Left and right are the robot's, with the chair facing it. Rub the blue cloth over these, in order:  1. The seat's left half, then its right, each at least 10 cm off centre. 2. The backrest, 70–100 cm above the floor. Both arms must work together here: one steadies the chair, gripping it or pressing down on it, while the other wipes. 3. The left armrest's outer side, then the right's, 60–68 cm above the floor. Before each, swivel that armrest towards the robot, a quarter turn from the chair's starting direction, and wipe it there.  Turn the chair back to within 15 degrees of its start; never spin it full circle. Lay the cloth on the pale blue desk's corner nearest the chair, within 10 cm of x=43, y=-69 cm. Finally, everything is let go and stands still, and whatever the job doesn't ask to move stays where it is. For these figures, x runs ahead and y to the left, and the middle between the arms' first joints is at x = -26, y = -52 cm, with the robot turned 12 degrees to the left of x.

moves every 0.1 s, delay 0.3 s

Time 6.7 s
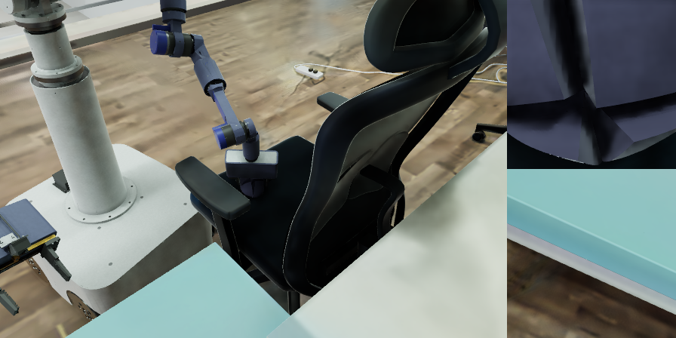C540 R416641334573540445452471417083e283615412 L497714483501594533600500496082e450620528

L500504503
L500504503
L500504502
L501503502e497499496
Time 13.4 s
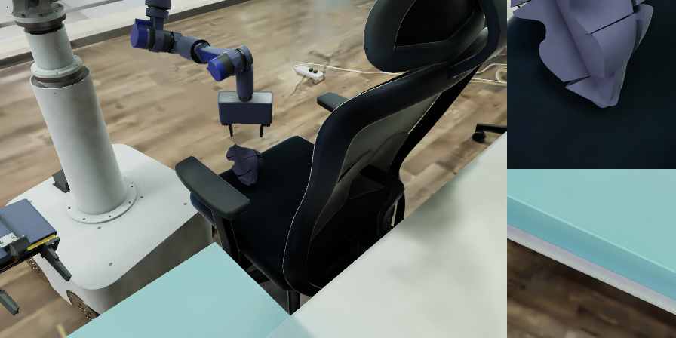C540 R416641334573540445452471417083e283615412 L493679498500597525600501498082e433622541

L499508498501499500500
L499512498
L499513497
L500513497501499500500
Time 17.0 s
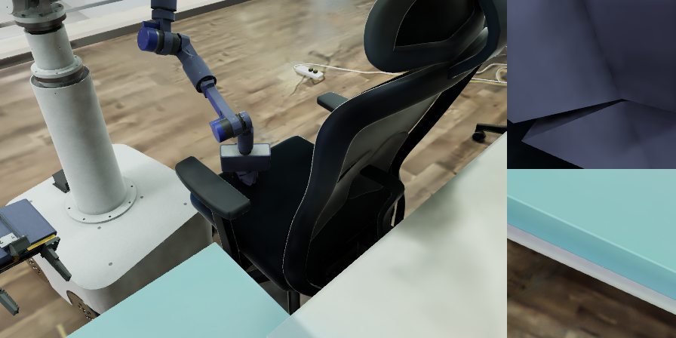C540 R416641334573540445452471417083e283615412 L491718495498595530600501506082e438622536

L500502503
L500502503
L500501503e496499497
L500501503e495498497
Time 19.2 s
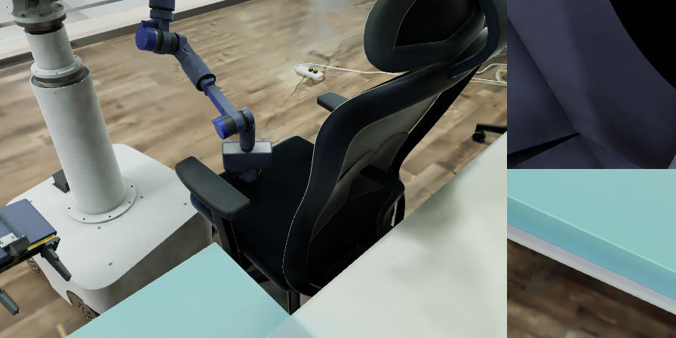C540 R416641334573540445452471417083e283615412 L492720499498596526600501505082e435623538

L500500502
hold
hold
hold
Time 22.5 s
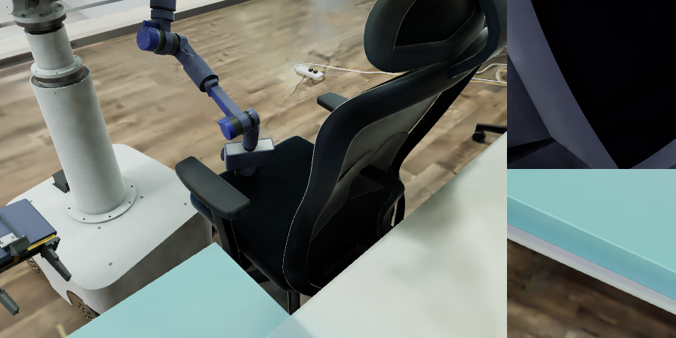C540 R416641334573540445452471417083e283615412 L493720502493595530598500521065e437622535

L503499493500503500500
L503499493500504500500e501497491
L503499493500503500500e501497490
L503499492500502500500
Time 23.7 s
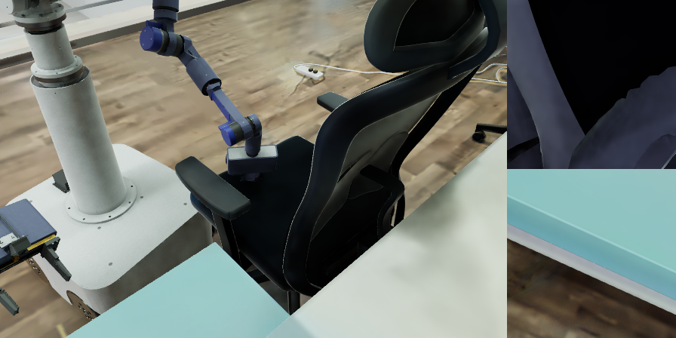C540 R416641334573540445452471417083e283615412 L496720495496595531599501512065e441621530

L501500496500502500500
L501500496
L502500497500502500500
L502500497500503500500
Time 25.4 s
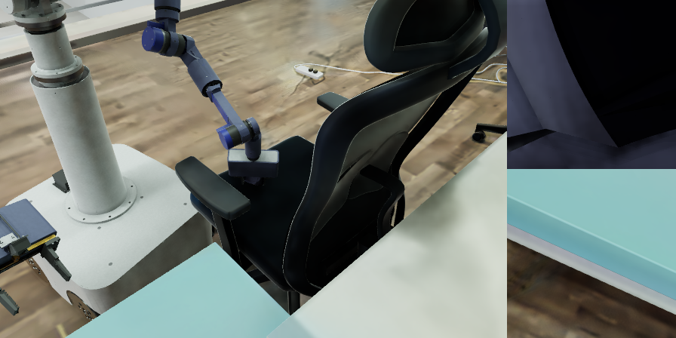C540 R416641334573540445452471417083e283615412 L498720490502595531599502489061e442620529

L506500503500517500500e502505517
L503501502500510500500e505504513
L503501502500509500500
L505500501500512500500
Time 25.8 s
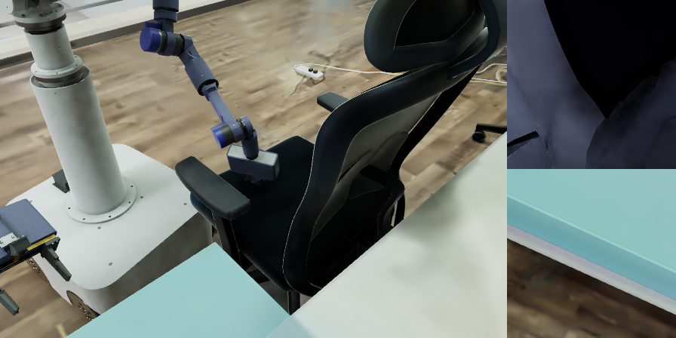C540 R416641334573540445452471417083e283615412 L501720491510595529594501465060e441622533

L504500502500511500500
L503501502500510500500
L504501501500510500500
L504500501500510500500
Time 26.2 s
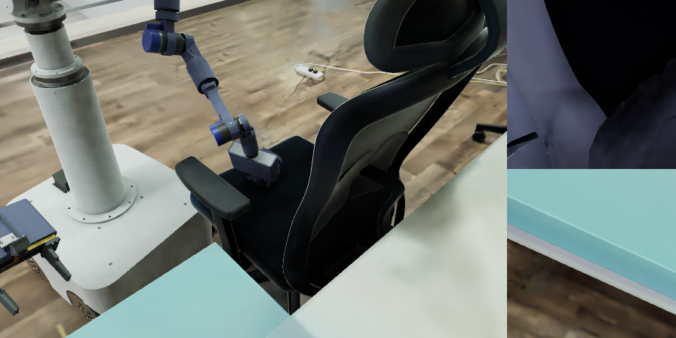C540 R416641334573540445452471417083e283615412 L503720492515595527587501450060e441623538

L503500502500508500500
L502501502500508500500e504503510
L503500501500509500500e504503511
L504500502500509500500
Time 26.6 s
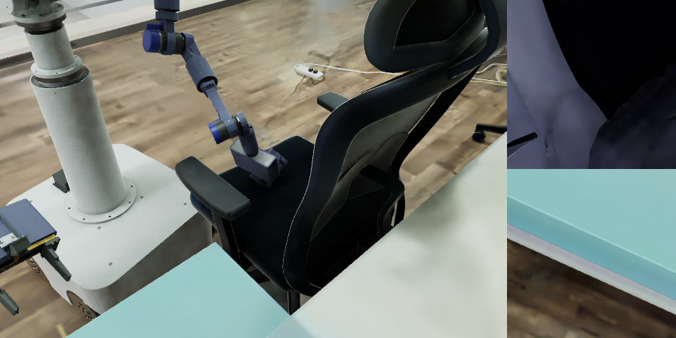C540 R416641334573540445452471417083e283615412 L505720492519595524578501437060e441624541

L503500501500508500500
L502501501500505500500
L502501501500506500500
L503500501500508500500
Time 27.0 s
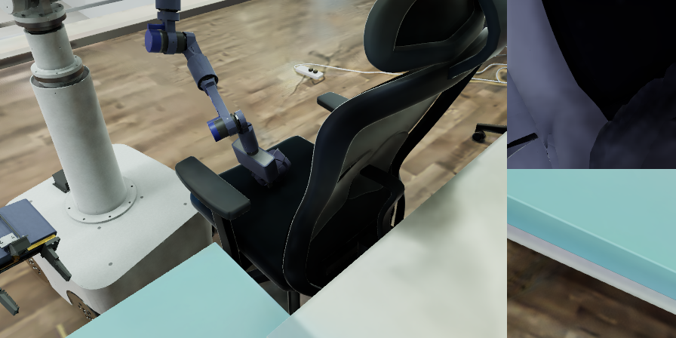C540 R416641334573540445452471417083e283615412 L506720492522595521568501426060e442625546

L503500501500508500500
L503500501500509500500
L502500501500506500500
L501500501500501500490
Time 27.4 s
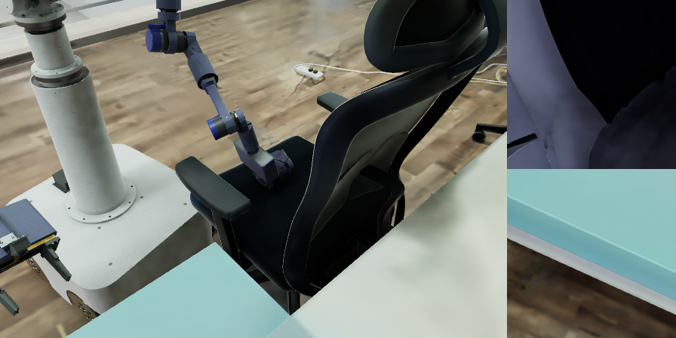C540 R416641334573540445452471417083e283615412 L507720493524595519561501420060e442625548

L500500500500500500490
L500500500500500500495
hold
hold
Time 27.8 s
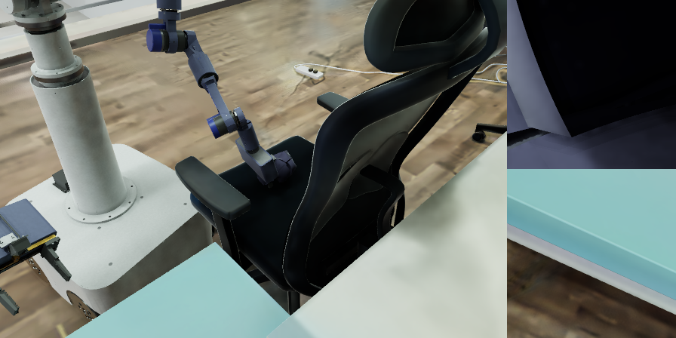C540 R416641334573540445452471417083e283615412 L508720493525595517555501417054e442626550

hold
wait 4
L500500500500500500493
L500500500500500500493
L500500500500500500495
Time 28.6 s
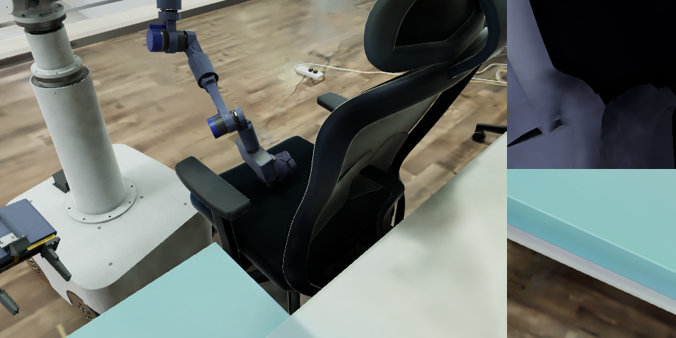C540 R416641334573540445452471417083e283615412 L508720493525595517555501417052e442626550

hold
hold
hold
L500500500500500500490
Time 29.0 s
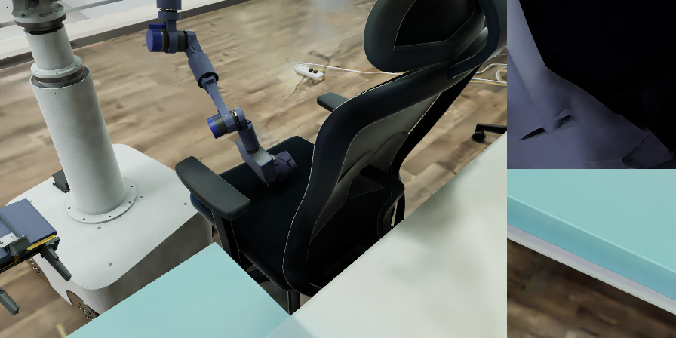C540 R416641334573540445452471417083e283615412 L508720493525595517555501417049e442626550

hold
L500500500500500500494
hold
hold
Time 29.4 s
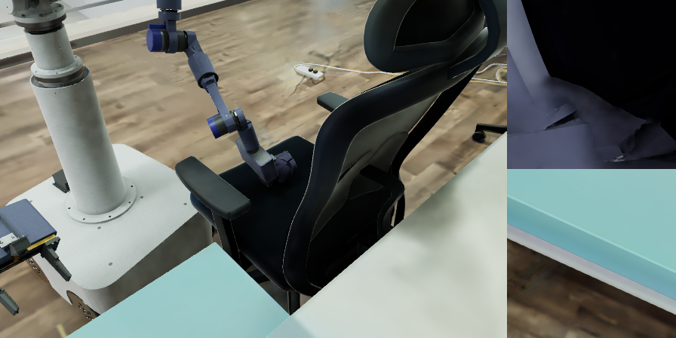C540 R416641334573540445452471417083e283615412 L508720493525595517555501417045e442626550

hold
L500500500500500500506
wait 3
L500500500500500500490
hold
L500500500500500500492
L500500500500500500492
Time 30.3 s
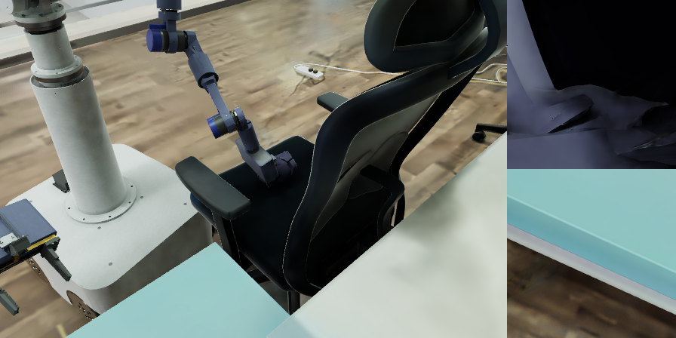C540 R416641334573540445452471417083e283615412 L508720493525595517555501417044e442626550

L500500500500500500492
hold
L500500500500500500487
hold
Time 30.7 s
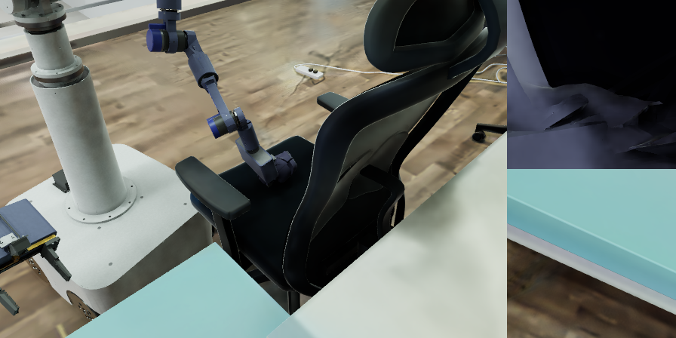C540 R416641334573540445452471417083e283615412 L508720493525595517555501417044e442626550

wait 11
L504500504500506501490
L507499509500512502490
L507499510499511502490
L508499510499511502490
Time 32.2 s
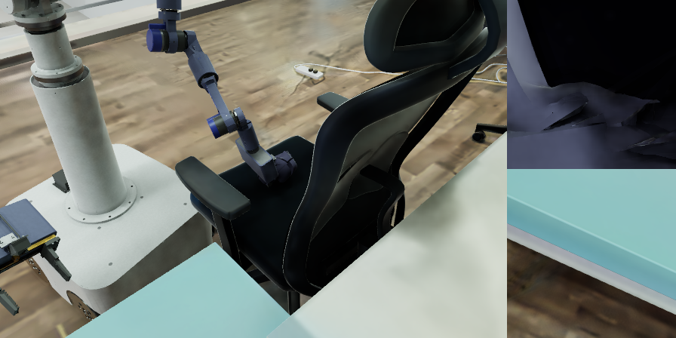C540 R416641334573540445452471417083e283615412 L508720493525595517553501415043e442626550

L509498511500512502490
L507499510499511502490
L507499510499511502490
L508499511500512502490
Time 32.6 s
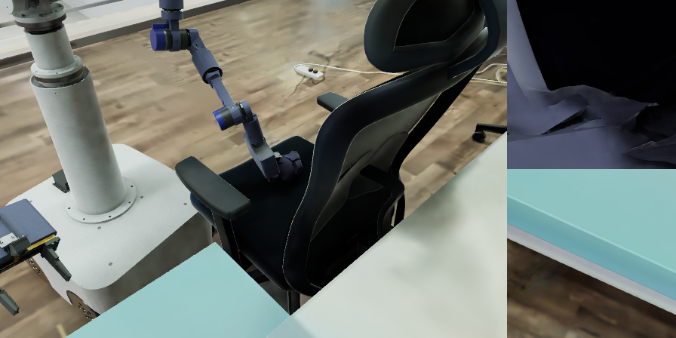C540 R416641334573540445452471417083e283615412 L512719497524596512537502407043e443627557

L508499510499511502490
L508499510499511502490
L509498511500512502490
L508498510499511502490
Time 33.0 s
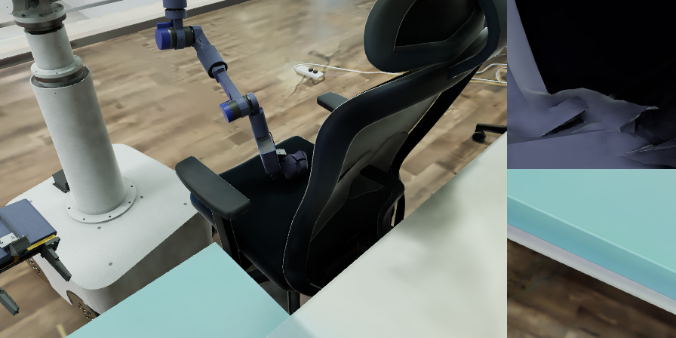C540 R416641334573540445452471417083e283615412 L515719501523597506519502402043e446627564

L508500509499509502490
L509500510501508502490
L511499510501508501490
L511500510500508501490
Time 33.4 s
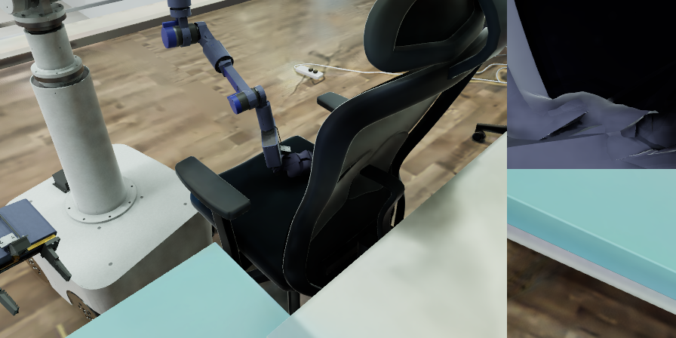C540 R416641334573540445452471417083e283615412 L518718505520598501502501400043e449627571

L510500510500507502490
L510500510500507502490
L510500509501508502490
L510499509501507501490
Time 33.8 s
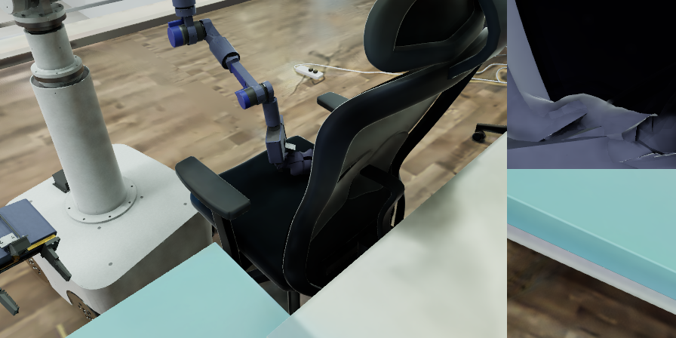C540 R416641334573540445452471417083e283615412 L522718509518598499489501401043e453627576

L507499505500504500490
L505500505500504501490
L506500507500505502490
L507500507500505501490
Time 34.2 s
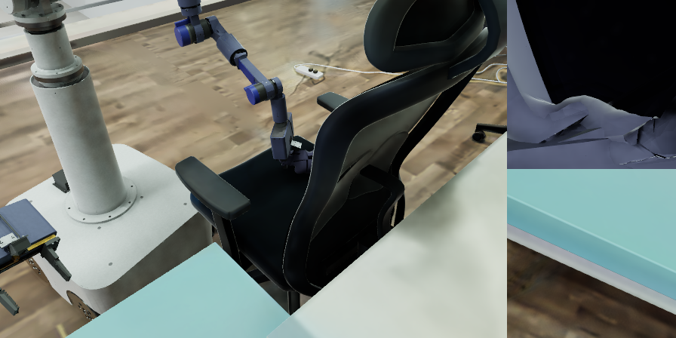C540 R416641334573540445452471417083e283615412 L526717513516599498478501403043e458626579

L507500506500505501490
L506500506500504501490
L506500505501503501490
L504500504501503500490
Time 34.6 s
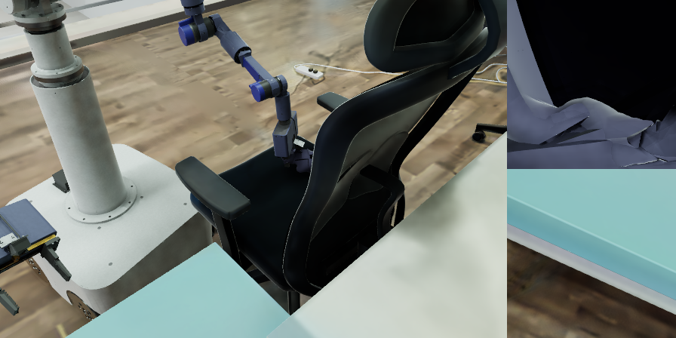C540 R416641334573540445452471417083e283615412 L529718516513599497469501405043e461626582

L504500503500503500490e507498506
L504500504500503501490
L504499504
L503500503500502500490
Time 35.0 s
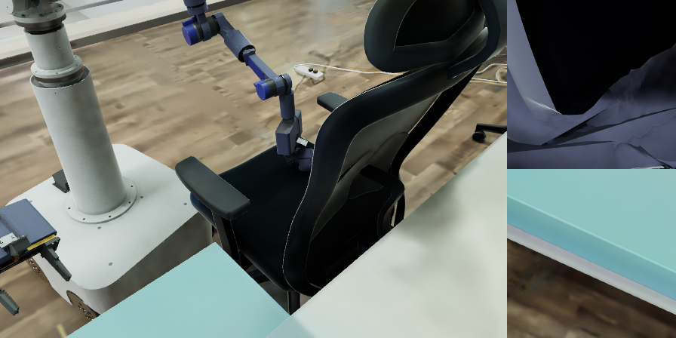C540 R416641334573540445452471417083e283615412 L531717517513599496465501406043e464625583

L503500503500503501490
L502500503
L502500502500501500490
L502500502500502500490
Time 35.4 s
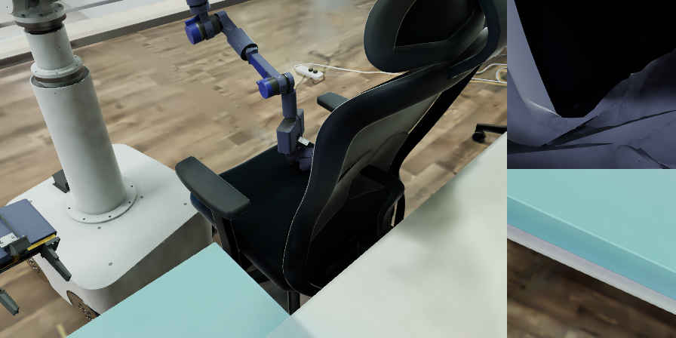C540 R416641334573540445452471417083e283615412 L532718519511599496460501408043e466624585

L503500502500502500490
L503500503500502501490
L502500503
L502500502500502500490
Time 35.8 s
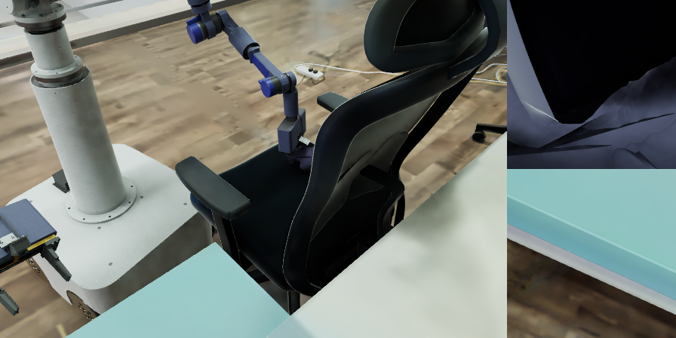C540 R416641334573540445452471417083e283615412 L533718520511599496458501409043e467624585

L502500502
L503500503500502500490
L502500502
hold
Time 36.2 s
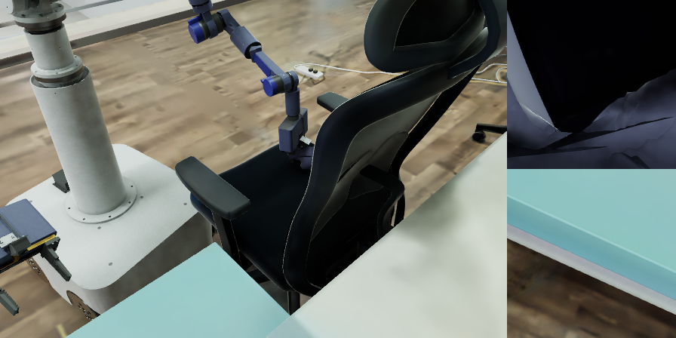C540 R416641334573540445452471417083e283615412 L534718521510599496456500410043e468624586

hold
hold
hold
L504500496
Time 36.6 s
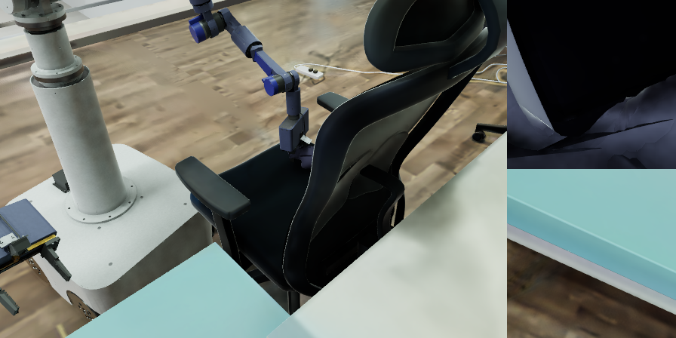C540 R416641334573540445452471417083e283615412 L535718521510599495454501411043e469623587

L508500491
L510500489
L509500489
L509500489
L509500488
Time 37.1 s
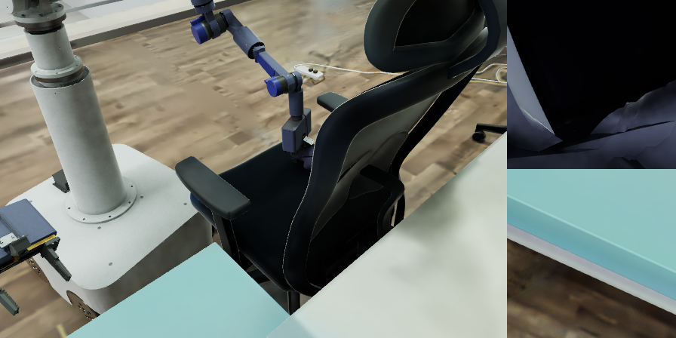C540 R416641334573540445452471417083e283615412 L537718520510599496455501411043e471623585

L507499492
L507499492
L508502490
L509502488
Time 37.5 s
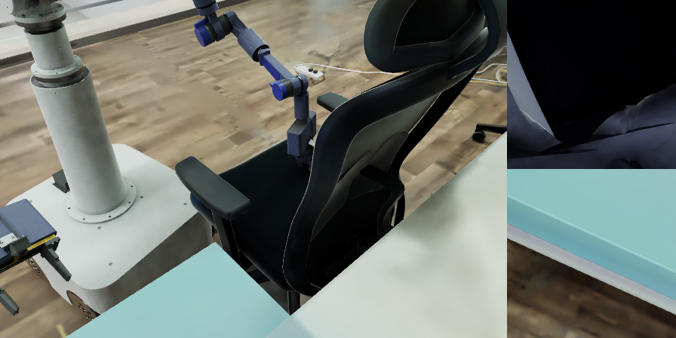C540 R416641334573540445452471417083e283615412 L541718515510599496455501411043e475623579

L510500488
L510499489
L509499489
L506500492
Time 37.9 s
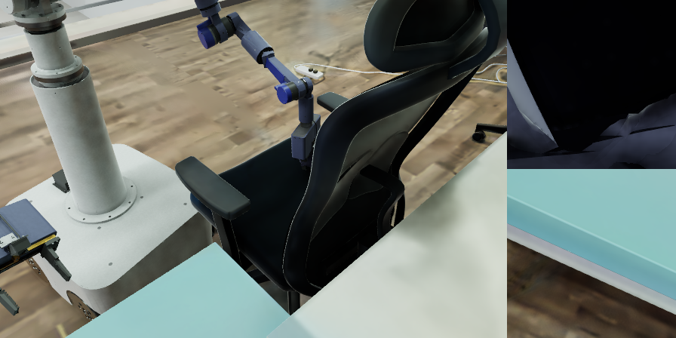C540 R416641334573540445452471417083e283615412 L544718512510599496455501411043e477623576

L507500492
L509501490
L509501488
L509500488
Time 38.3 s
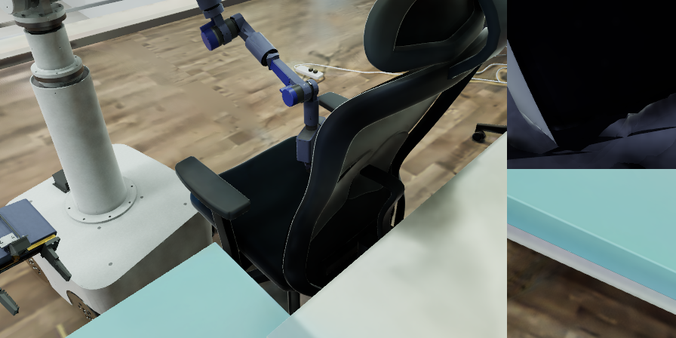C540 R416641334573540445452471417083e283615412 L548718508510599496455501411043e481622571

L510501488
L510501489
L506500492
L506500492
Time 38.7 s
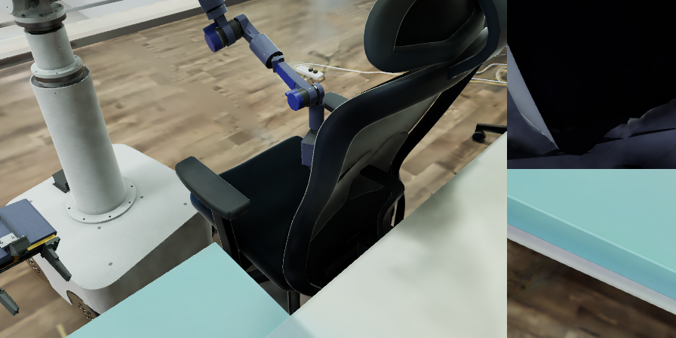C540 R416641334573540445452471417083e283615412 L552719503510599496455501411043e484621565

L508501490
L510500488
L510500488
L510499488
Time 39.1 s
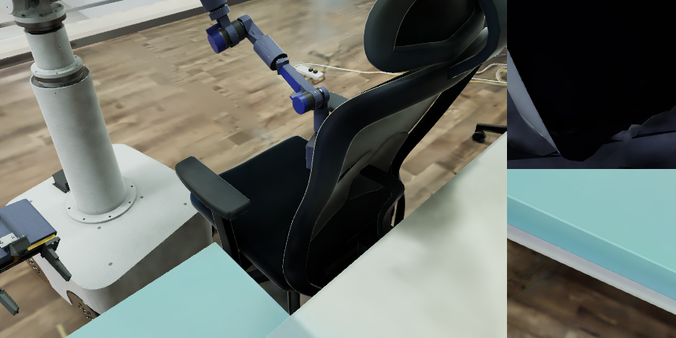C540 R416641334573540445452471417083e283615412 L555720499510599496455501411043e488620560

L509500489
L506500492
L499499501
L493501508
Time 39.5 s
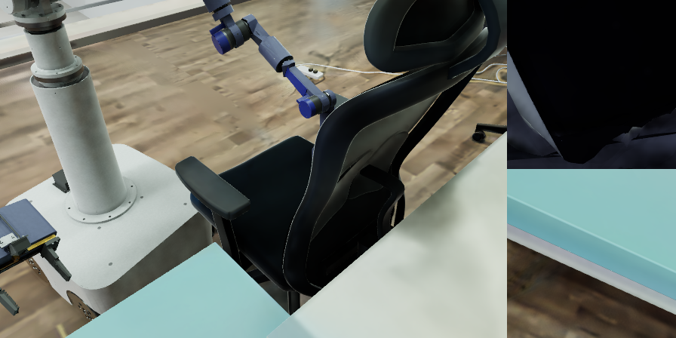C540 R416641334573540445452471417083e283615412 L559720495510599496455501411043e490618555

L491504510
L491504512
L491503512
L491503512
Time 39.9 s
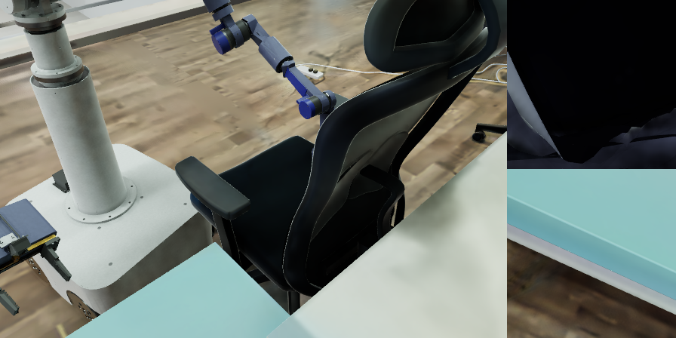C540 R416641334573540445452471417083e283615412 L558720496511599495454501411043e490619556

L491503512
L491502510
L492501510
L491501511
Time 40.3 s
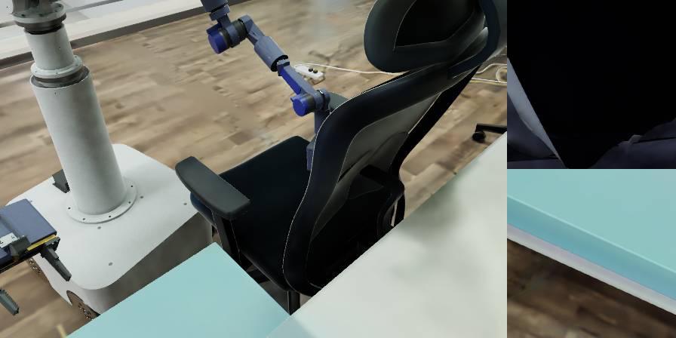C540 R416641334573540445452471417083e283615412 L554721500511599495454500411043e486620561

L491501512
L491501512
L491501512
L490501512
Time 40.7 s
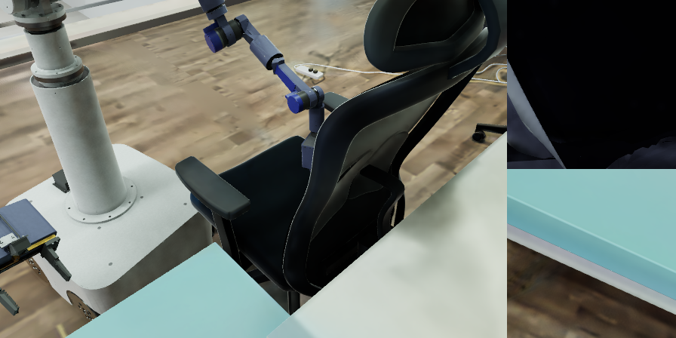C540 R416641334573540445452471417083e283615412 L551721503511599495454500411043e483622566

L490501512
L491501511
L492501511
L491501512
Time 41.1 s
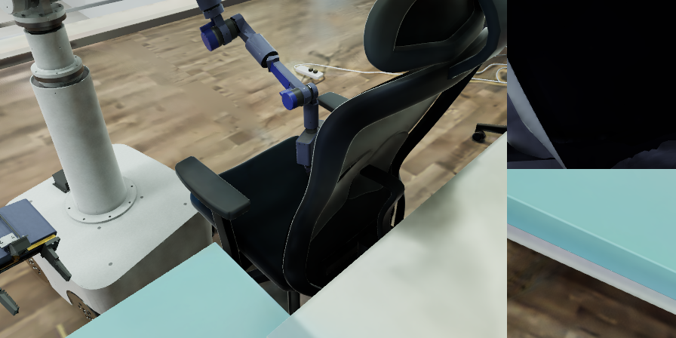C540 R416641334573540445452471417083e283615412 L547721508511599495454500411043e480623571

L490501512
L490501512
L490501512
L490500512
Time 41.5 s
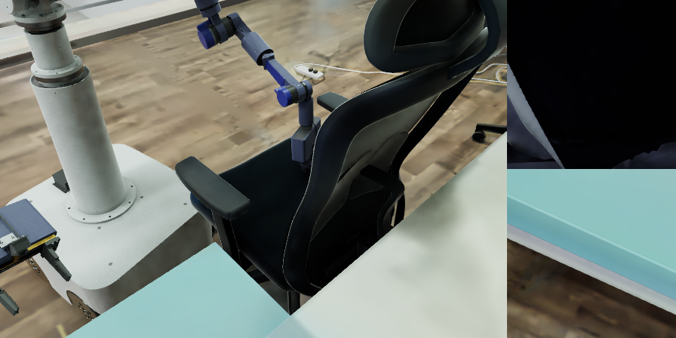C540 R416641334573540445452471417083e283615412 L543721513511599495454500411043e476623577

L490500513
L492501511
L492501511
L491501512
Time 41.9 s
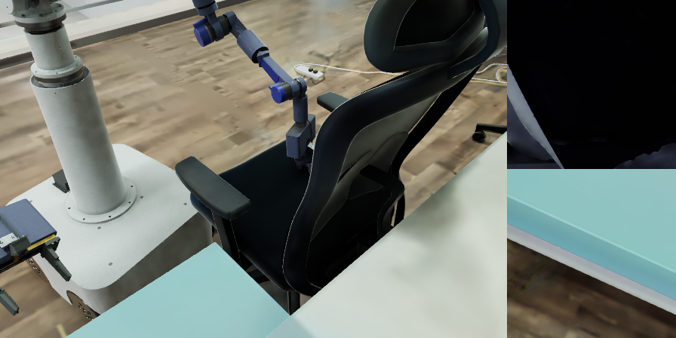C540 R416641334573540445452471417083e283615412 L539721517511599495454500411043e473624582

L490501512
L490500512
L490500512
L490501512e497497513
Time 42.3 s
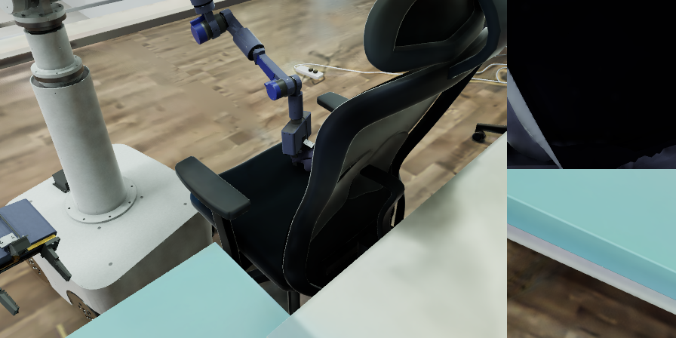C540 R416641334573540445452471417083e283615412 L537721521511599495454500411043e470623586

L490501512e497497513
L492500511
L491500502501502501490
L489501494501504501490
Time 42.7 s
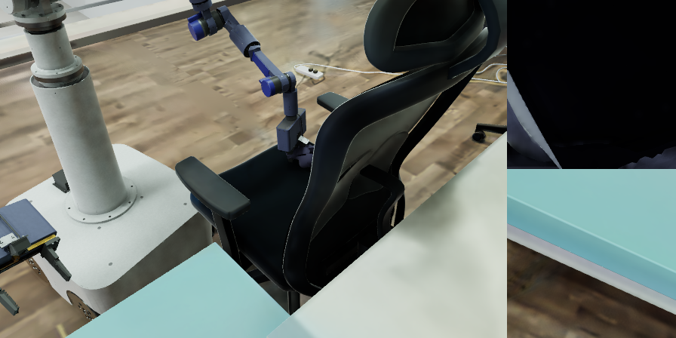C540 R416641334573540445452471417083e283615412 L532721526511599495454500411043e467623591

L489500492500505500490
L489500492500506500490
L489500491500505500490
L489500491500505500490
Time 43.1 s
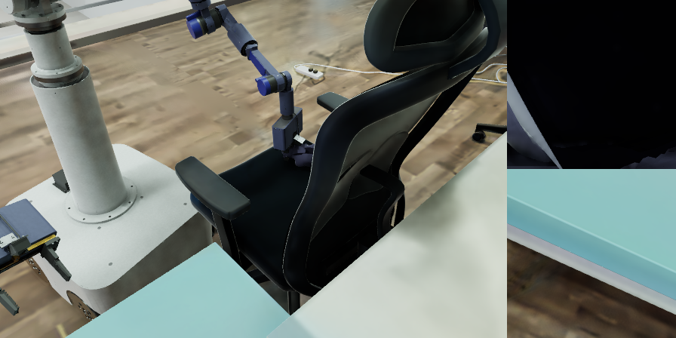C540 R416641334573540445452471417083e283615412 L529721526510599495450501413043e466622593

L489501491500505500490
L492501493500504500490
L492500493500504500490
L490500492500505500490
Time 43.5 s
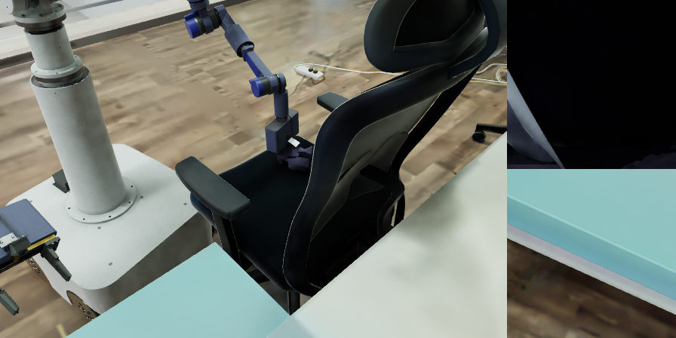C540 R416641334573540445452471417083e283615412 L524721523510599495444501417043e465623592

L489501491500505500490
L489501491500505500490
L489500491500505500490
L489500491500505501490
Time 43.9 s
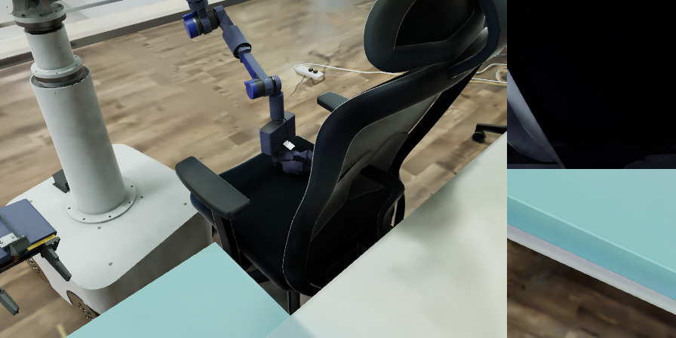C540 R416641334573540445452471417083e283615412 L520722520509599494439501421043e464623591

L489501491500505501490
L492500493500504500490
L492500493500504500490
L490501492500505500490
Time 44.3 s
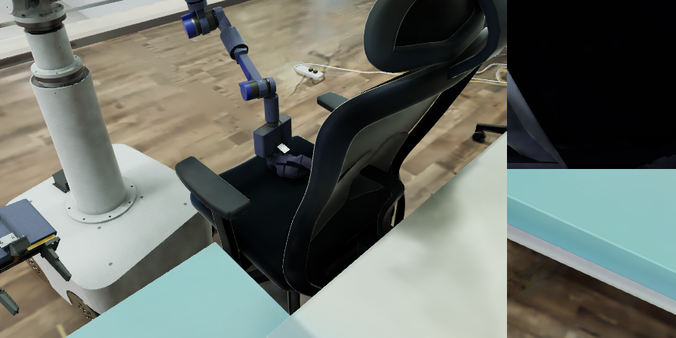C540 R416641334573540445452471417083e283615412 L516721515509599493433501425043e463623590

L489500491500505500490
L489500491500505500490
L490500491500506500490
L489500491500506500490
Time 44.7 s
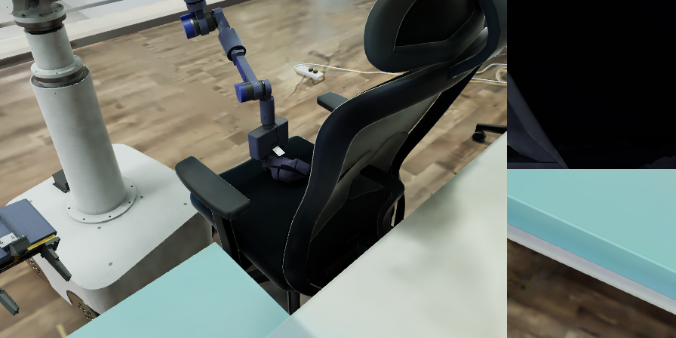C540 R416641334573540445452471417083e283615412 L512721511508599493428501431043e462624589

L489500491500505500490
L492501494500504500490
L492501494500504500490
L490500491500505500490
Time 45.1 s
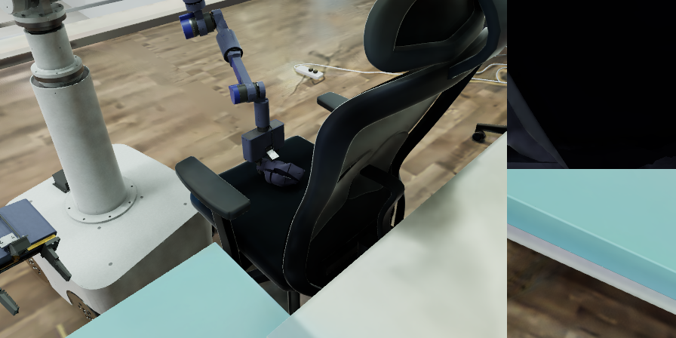C540 R416641334573540445452471417083e283615412 L508722508508599492423501436043e462624588

L489500491500505500490
L490500491500505500490
L489500491500505500490
L489500491500505500490
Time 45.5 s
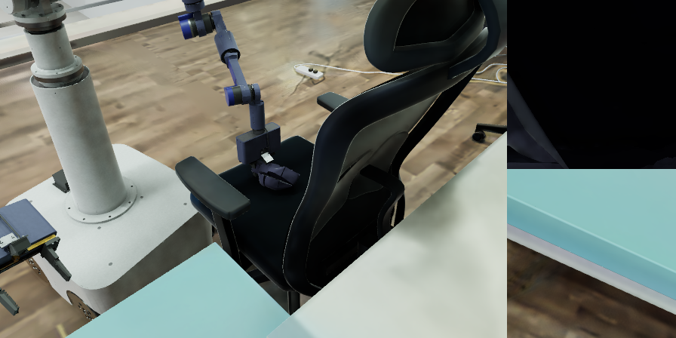C540 R416641334573540445452471417083e283615412 L503722504507599492419501442043e461624586

L489500491500505500490
L492500493500504500490
L492500494500504500490
L490500492500505500490
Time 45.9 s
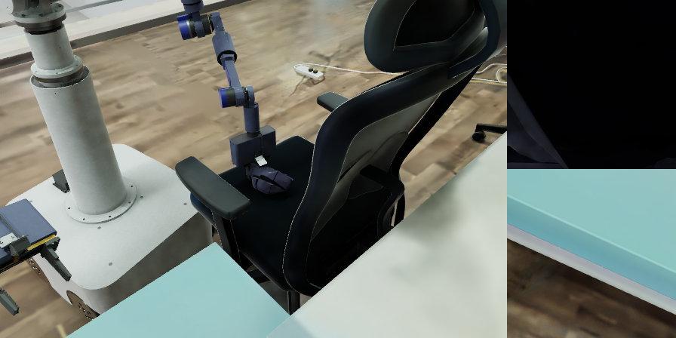C540 R416641334573540445452471417083e283615412 L499722501507599491415501447043e460625584

L489500491500506500490
L490500491500505500490
L490500491500505500490
L489500491500506500490e504500496
